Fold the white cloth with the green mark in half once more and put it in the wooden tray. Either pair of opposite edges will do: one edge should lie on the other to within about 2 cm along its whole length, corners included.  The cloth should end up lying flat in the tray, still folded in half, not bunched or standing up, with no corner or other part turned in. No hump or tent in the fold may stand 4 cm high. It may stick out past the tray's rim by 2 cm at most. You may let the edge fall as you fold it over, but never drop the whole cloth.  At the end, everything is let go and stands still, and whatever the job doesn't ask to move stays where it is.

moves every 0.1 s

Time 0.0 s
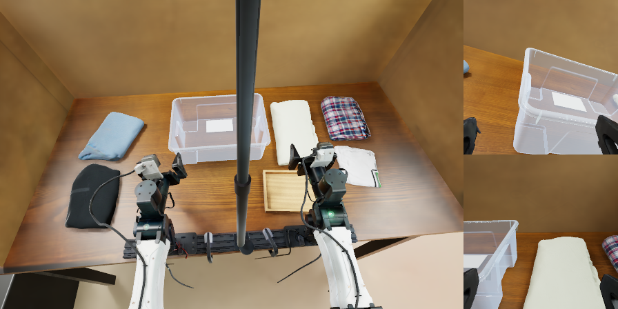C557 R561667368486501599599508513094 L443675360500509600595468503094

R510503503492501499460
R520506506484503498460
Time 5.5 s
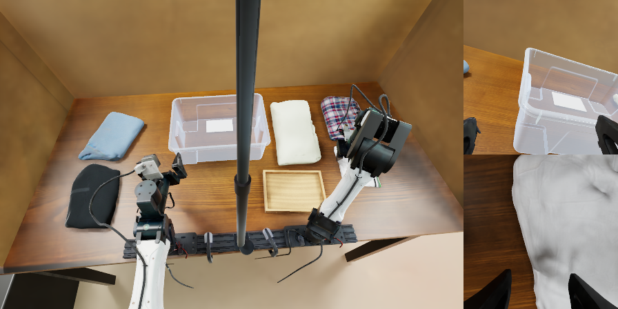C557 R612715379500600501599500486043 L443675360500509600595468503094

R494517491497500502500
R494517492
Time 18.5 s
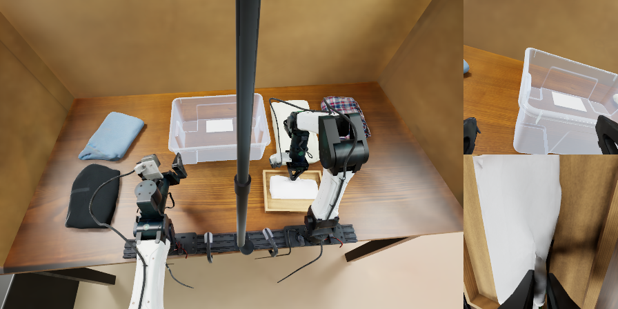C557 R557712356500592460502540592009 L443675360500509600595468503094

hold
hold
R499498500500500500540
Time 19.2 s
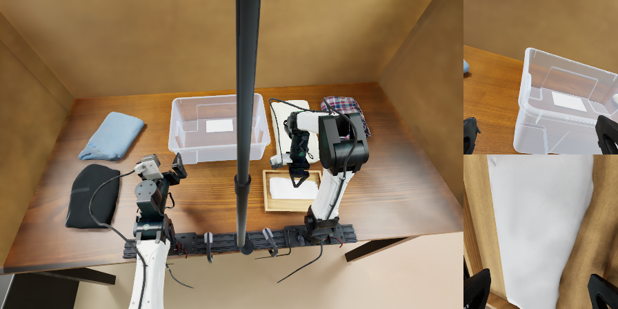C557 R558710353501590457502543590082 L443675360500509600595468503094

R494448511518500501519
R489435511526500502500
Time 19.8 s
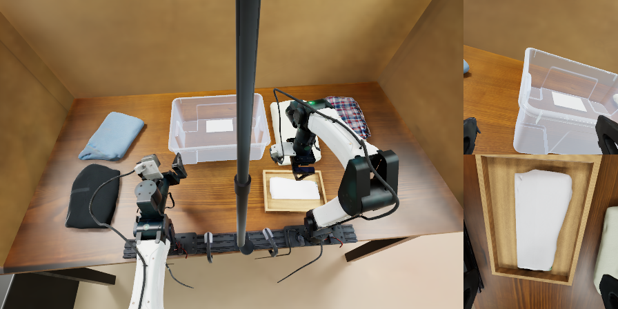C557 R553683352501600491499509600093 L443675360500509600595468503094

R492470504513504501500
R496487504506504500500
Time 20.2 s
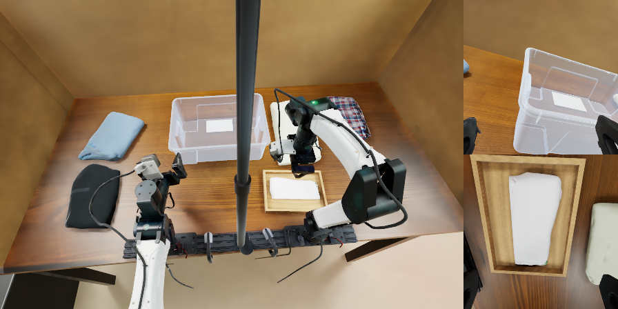C557 R553680353502600496501504600093 L443675360500509600595468503094

R496490502504501501500
R496490502504501502500
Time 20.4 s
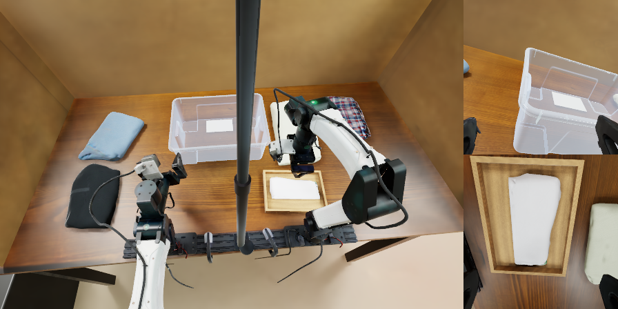C557 R552679353501600497502503600093 L443675360500509600595468503094

R498492502503501502500
R499494501
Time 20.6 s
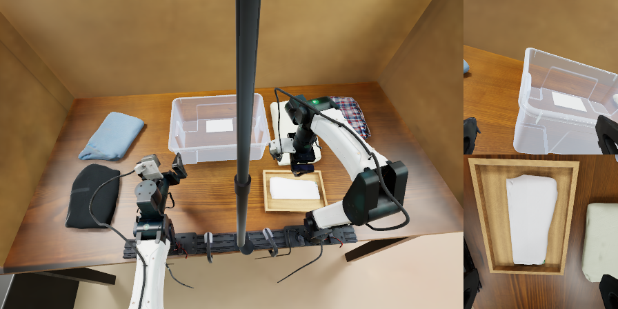C557 R552678353501600499502501600093 L443675360500509600595468503094

R499497500
hold
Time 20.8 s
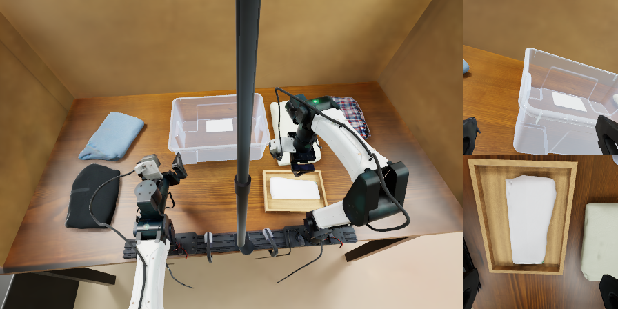C557 R552677354501600499502501600093 L443675360500509600595468503094

hold
hold
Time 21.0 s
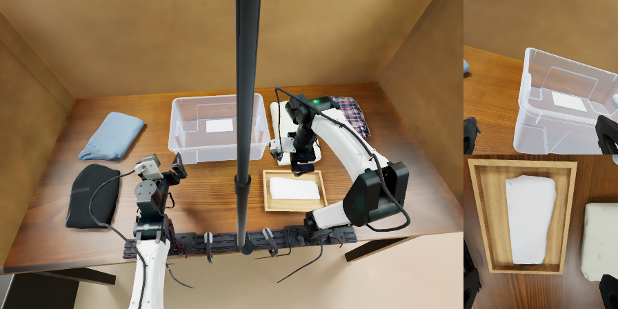C557 R552677353501600499503501600093 L443675360500509600595468503094

hold
hold
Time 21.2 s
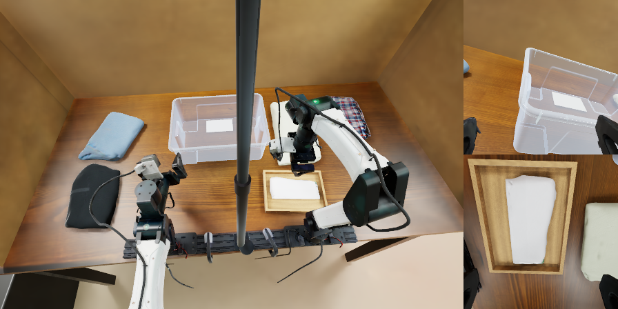C557 R552677353501600499503501600093 L443675360500509600595468503094

hold
hold
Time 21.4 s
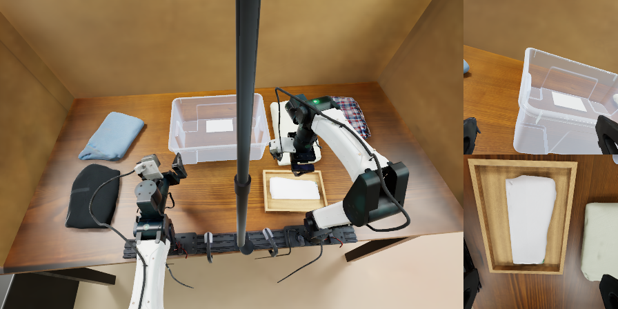C557 R552677353501600499503501600093 L443675360500509600595468503094

hold
hold
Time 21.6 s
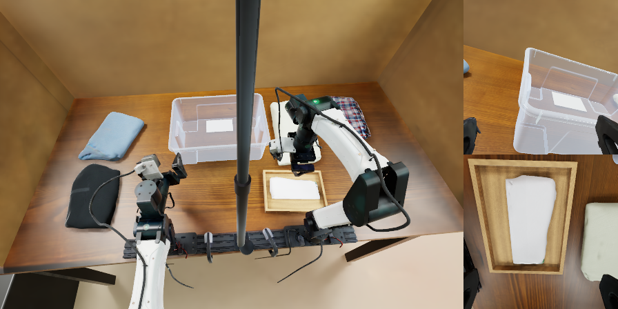C557 R552677353501600499503501600093 L443675360500509600595468503094

hold
hold
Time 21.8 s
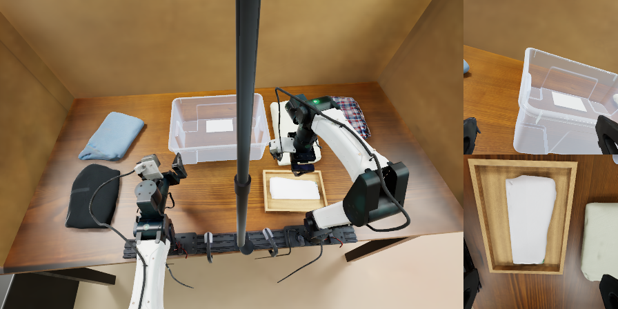C557 R552677353501600499503501600093 L443675360500509600595468503094

done
